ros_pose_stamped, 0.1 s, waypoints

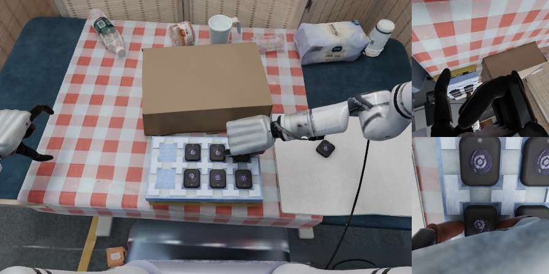R 346 -91 74, 0 0 -100, 0 100 0, 39, tips -5 90 127, -14 122 156, -17 76 90, -33 82 79, -47 83 64. L 353 380 132, 31 -66 -68, 94 9 34, 98, tips 32 70 140, 41 157 143, 33 86 79, 49 84 69, 60 88 52. Camera 13 15 723, 50 -2 -87, 0 -100 2
right_pose: {position: {x: 0.3460, y: -0.0915, z: 0.0738}, orientation: {x: 0.001, y: 1.000, z: 0.000, w: 0.001}}
right_gripper: {position: 0.0388}
right_thumb: {thumb_x: -0.0051, thumb_y: 0.0900, thumb_z: 0.1271}
right_index: {index_x: -0.0140, index_y: 0.1225, index_z: 0.1561}
right_middle: {middle_x: -0.0174, middle_y: 0.0759, middle_z: 0.0900}
right_ring: {ring_x: -0.0325, ring_y: 0.0821, ring_z: 0.0789}
right_little: {little_x: -0.0472, little_y: 0.0831, little_z: 0.0644}
left_pose: {position: {x: 0.3529, y: 0.3799, z: 0.1318}, orientation: {x: 0.664, y: 0.633, z: -0.128, w: 0.378}}
left_gripper: {position: 0.0980}
left_thumb: {thumb_x: 0.0320, thumb_y: 0.0705, thumb_z: 0.1401}
left_index: {index_x: 0.0410, index_y: 0.1571, index_z: 0.1426}
left_middle: {middle_x: 0.0328, middle_y: 0.0857, middle_z: 0.0789}
left_ring: {ring_x: 0.0494, ring_y: 0.0844, ring_z: 0.0692}
left_little: {little_x: 0.0596, little_y: 0.0883, little_z: 0.0521}

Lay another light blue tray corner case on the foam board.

right_pose: {position: {x: 0.3446, y: -0.0925, z: 0.0724}, orientation: {x: 0.000, y: 1.000, z: -0.001, w: 0.003}}
right_gripper: {position: 0.0195}
